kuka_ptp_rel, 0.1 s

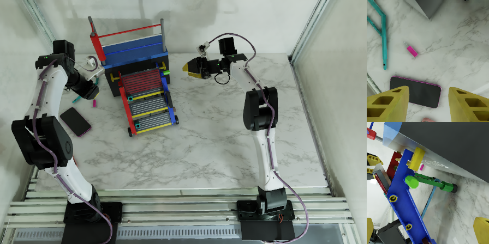R joints 12 147 130 -36 -69 10, 535 -38 149, 4 96 -28, 49 -26 -83, 92. L joints 8 104 98 -65 6 45, 411 340 185, 34 -7 -94, -59 -79 -15, 36. Camera -170 -5 946, 50 -1 -87, -1 -100 1

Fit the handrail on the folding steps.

R: GRIP(92.6)
L: PTP_REL {A1 1.69, A2 2.85, A3 2.64, A4 -0.14, A5 1.50, A6 1.64}
L: GRIP(35.7)
